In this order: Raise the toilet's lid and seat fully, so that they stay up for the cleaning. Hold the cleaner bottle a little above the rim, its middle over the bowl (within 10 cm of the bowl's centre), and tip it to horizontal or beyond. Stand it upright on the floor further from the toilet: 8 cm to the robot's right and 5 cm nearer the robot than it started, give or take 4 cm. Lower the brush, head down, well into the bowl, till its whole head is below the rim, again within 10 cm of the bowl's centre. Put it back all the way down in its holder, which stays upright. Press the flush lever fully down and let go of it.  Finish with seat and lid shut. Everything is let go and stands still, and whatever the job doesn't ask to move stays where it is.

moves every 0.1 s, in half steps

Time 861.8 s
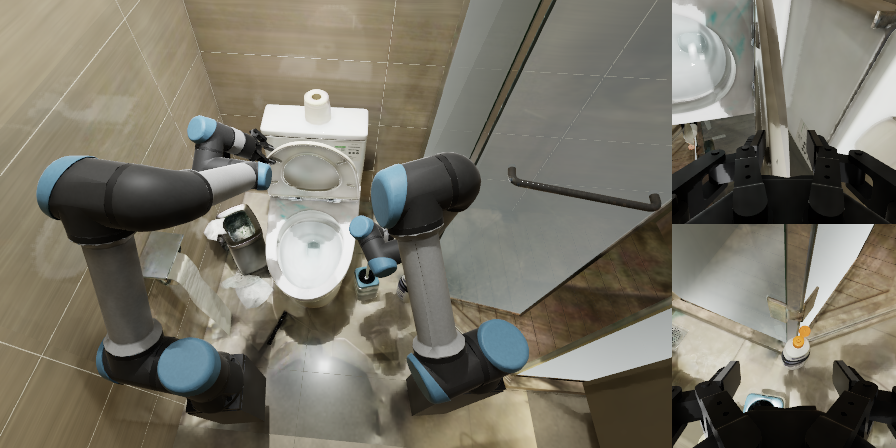C557 R562793412552583520536500407080 L449724464551576541491457590038

L501516454514502499500
L501518454514502499500
L501518454514502499500
L503518454514502499500
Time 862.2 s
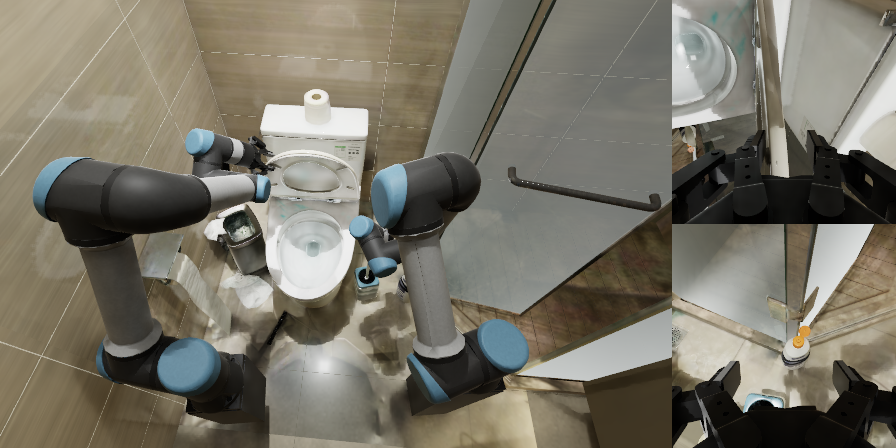C557 R562793412552583520536500407080 L449726459551573545492452587038

L503516456514502499500
L503518456514502499500
L503518458514502501500
L503520456514502501500
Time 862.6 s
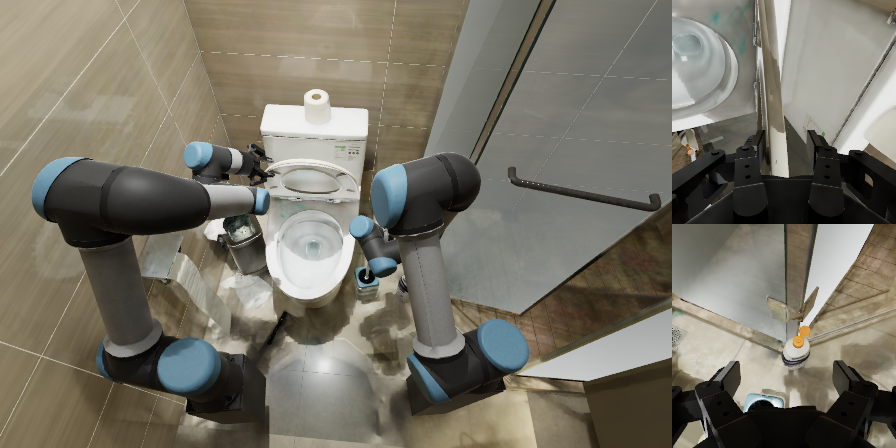C557 R562793412552583520536500407080 L449728454552570549492447584038

L503520456514502501500
L501522456514502499500
L501522456514502499500
L501522456514502499500
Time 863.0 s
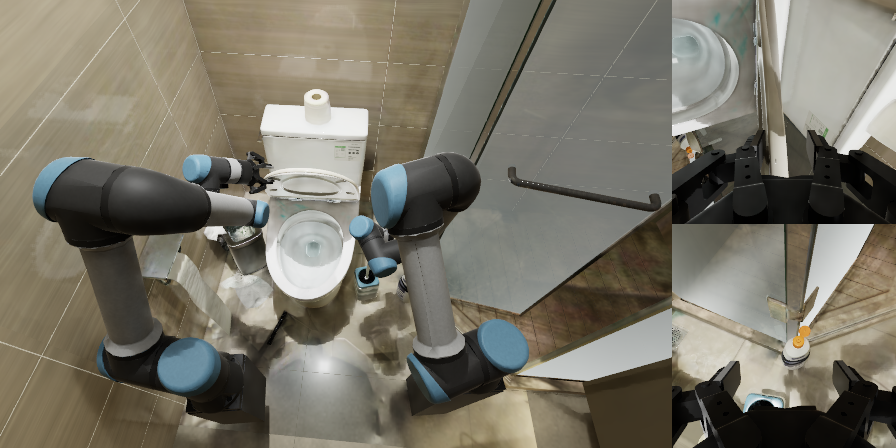C557 R562793412552583520536500407080 L449730449552567553492442581038

L502524460512502499500
L502526460512502501500
L502530460512502501500
L502532460514502501500
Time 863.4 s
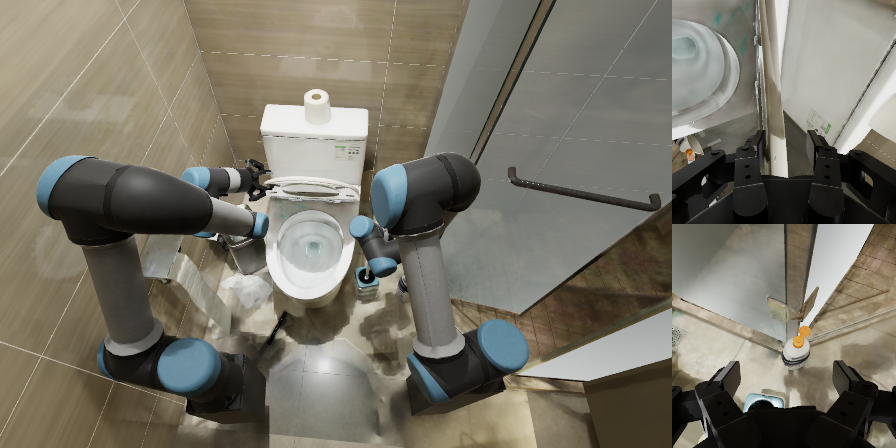C557 R562793412552583520536500407080 L449732444553563556493437578038

L501534458514502499500
L501534458514502499500
L501534458514502499500
L501534458514502501500
